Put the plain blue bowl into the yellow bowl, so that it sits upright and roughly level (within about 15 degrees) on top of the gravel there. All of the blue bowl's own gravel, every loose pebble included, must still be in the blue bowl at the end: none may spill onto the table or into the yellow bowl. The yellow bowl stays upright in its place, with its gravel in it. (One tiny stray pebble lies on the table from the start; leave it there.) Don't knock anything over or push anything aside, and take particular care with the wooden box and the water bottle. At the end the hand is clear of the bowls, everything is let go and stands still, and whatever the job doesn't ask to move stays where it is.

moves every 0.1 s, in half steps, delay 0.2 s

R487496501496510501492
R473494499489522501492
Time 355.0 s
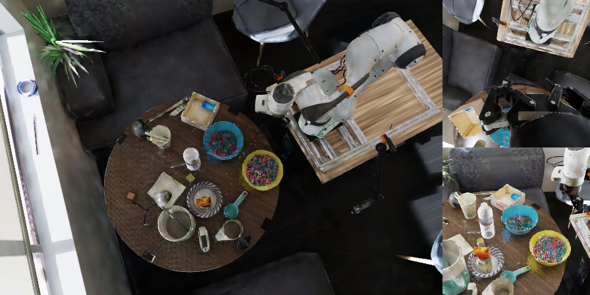C574 R563838385508598519565509424085e665762427

R449488498478544504485
R426482496471560507492
R412476497465570505485
R404474495464574505492
R400476493464576505486
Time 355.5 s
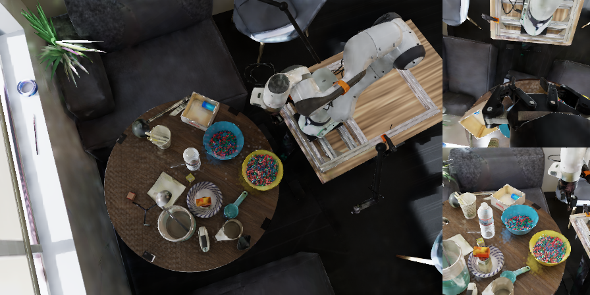C574 R556837385507600505545501411066e664760425

R398478493464578505492
R399482491466578503486
R399486491464578503492
R399494489464578503489
R399502489464578505495
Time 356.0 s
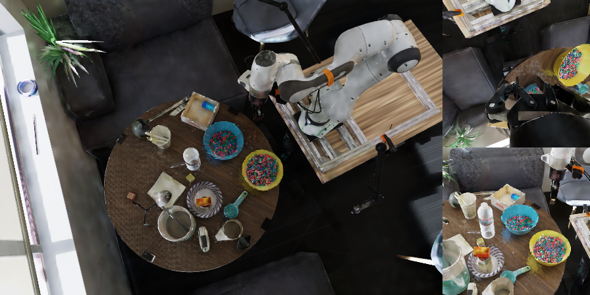C574 R539835384498598479500479402043e659757420

R410512488468572504500
R425522486470566502500
R449524488479546501500
R465522492488528499500
R480512497494516498500
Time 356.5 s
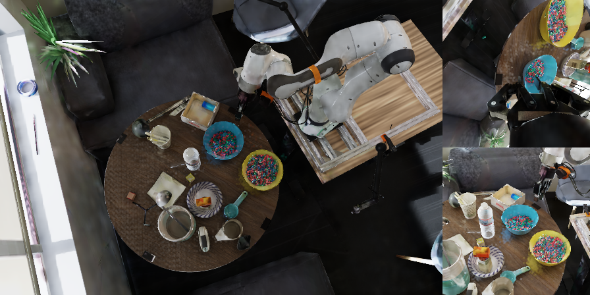C574 R523836381482591463462459417038e653754418

R488504499496510499500
R492500500496508499500
R494498498498506499500
R494498498498506499500
R494498500
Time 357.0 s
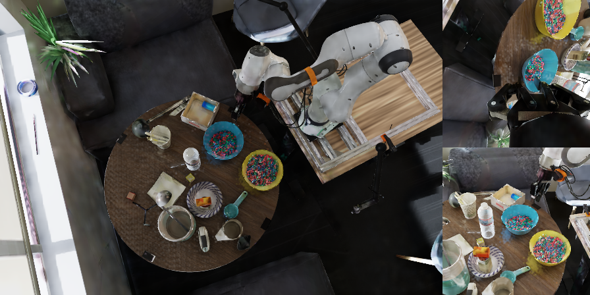C574 R522838380481591463458458419038e651753417

R494500498
R496500499
hold
hold
hold
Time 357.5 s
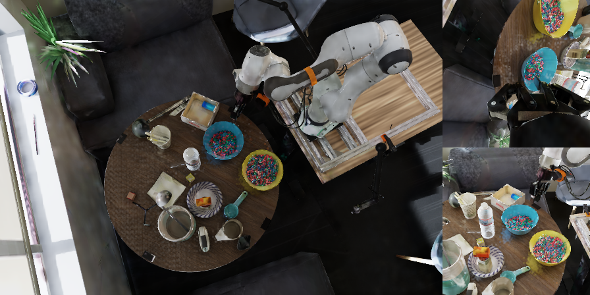C574 R521838380480590462456457421038e651753417

hold
hold
hold
hold
R498508499
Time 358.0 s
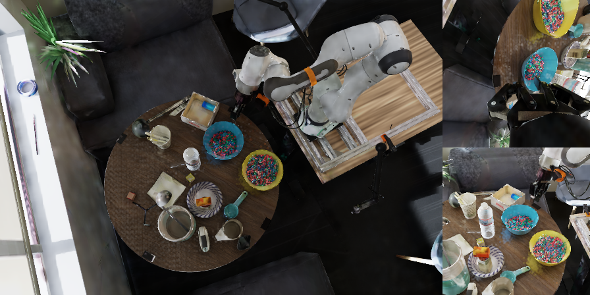C574 R521838380480591463456458421038e650753416

R497516497
R494530490
R494544486
R493554479
R492558477
R494554476499494502491
R494548476499492502491
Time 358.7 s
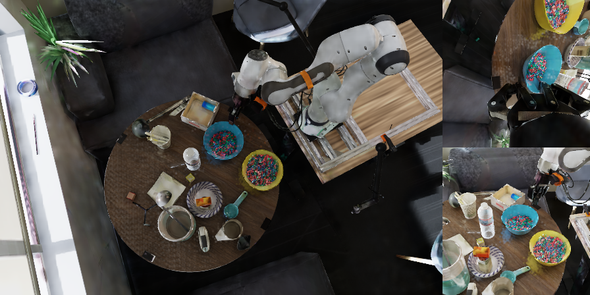C574 R519845379480591463454458422038e647752416

R498536479499492502491
R498526483499492504500
R501514488499494504492
R503508488499494504495
R505504491497492503492
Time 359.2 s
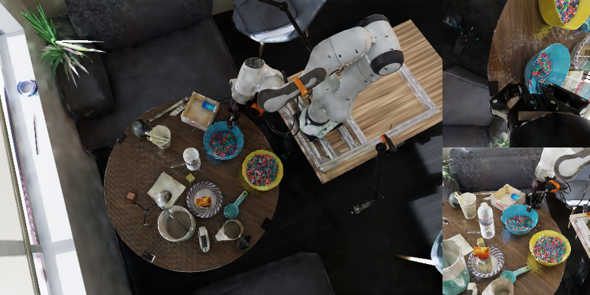C574 R517851376480591464454459422026e642750415

R507504489497492503500
R506504491499492502489
R506504491499492502493
R506504491499492502484
R506504491499492502490
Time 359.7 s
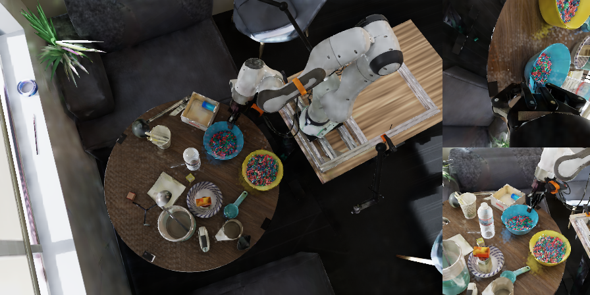C574 R517851376480591463454458422009e641750415

R504504495499494502493
R503504497
R502504499
R504502499
R504502499
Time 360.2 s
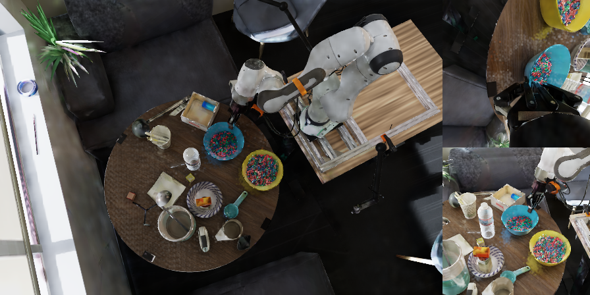C574 R518852375480591463456458421004e641750415

R504502499
R504502499
R504502499
R504494499
R504486499
R504468499
R504450499
R504422501
R499396502
R510372494
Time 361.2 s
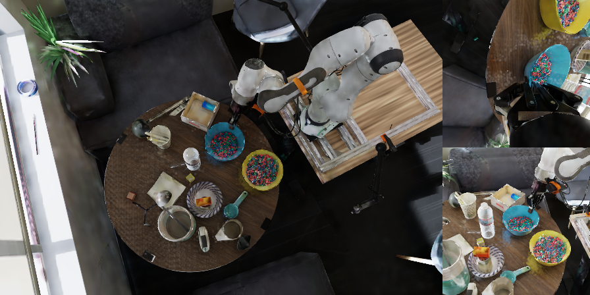C574 R519850374481590462458457420004e643751416

R522360487502506501496
R549382472502508501496
R571408459504508501496
R588438451504508499496
R599462448506508500496
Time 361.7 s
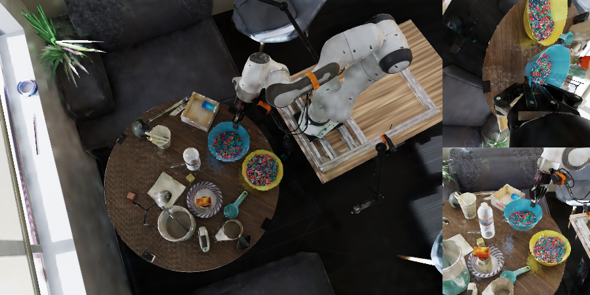C574 R524833367482590459460455420004e653754418

R604474446504510499496
R605478442502510501496
R604482439499510502496
R599484440499508502496
R589490448499508502496
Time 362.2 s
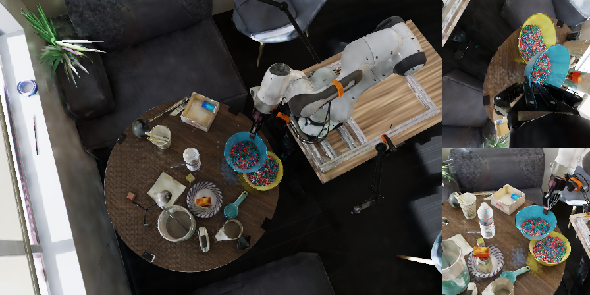C574 R542831355482591462459458419004e667761420

R579492453499510502496
R562494463498510501496
R550494470498510501496
R532490480498510501496
R520486487498510501496
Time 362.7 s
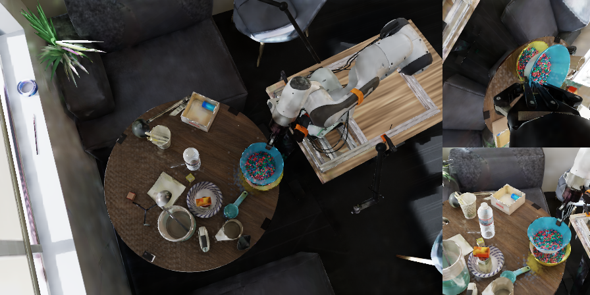C574 R557834345482591462460458419004e676769425

R508482492498510501496
R502478494498508501496
R499478496499508502496
R497476495499508502496e512508487
R497476495499508502496
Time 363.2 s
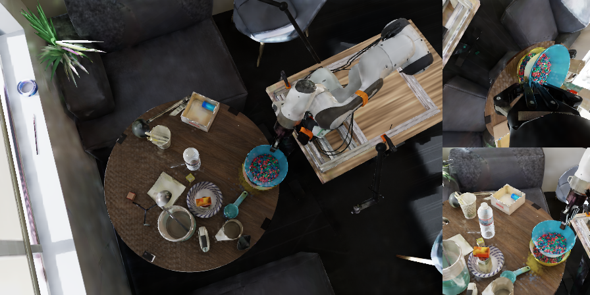C574 R560835344482591462459458419004e678771426

R497476495499508502496
R494478498499508502496
R494480500500506500496
R493486502
R497494503
hold
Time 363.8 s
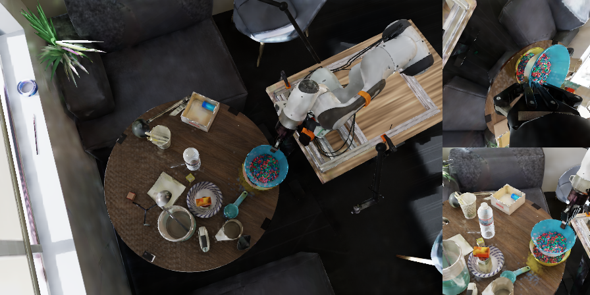C574 R560832343479590462457457421004e679772426

hold
hold
hold
hold
hold
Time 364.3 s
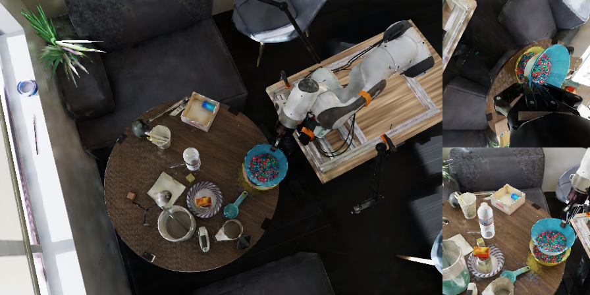C574 R560832344480591463456458421004e680772424

hold
hold
hold
hold
hold
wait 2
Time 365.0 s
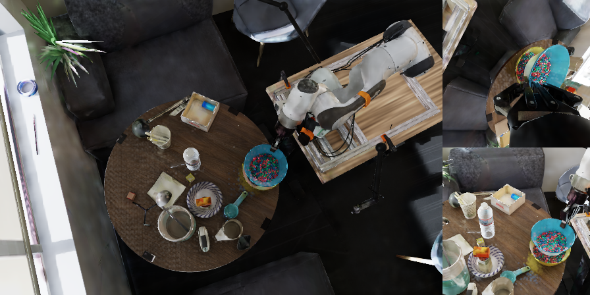C574 R559832343481591463456458421004e679772424

R500504500
R500510500
R500514500
R500520500
R499524502
R499526502
R498528501
R496528501
R496526501498498506496e507506496
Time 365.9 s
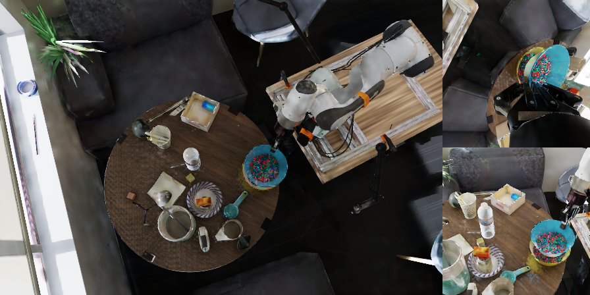C574 R560835343482591463455459421004e679771424

R498528501498498506496e509506496
R495528503498500506496
R492526508500500506496
R491528510500500506496
R491528510500500506496
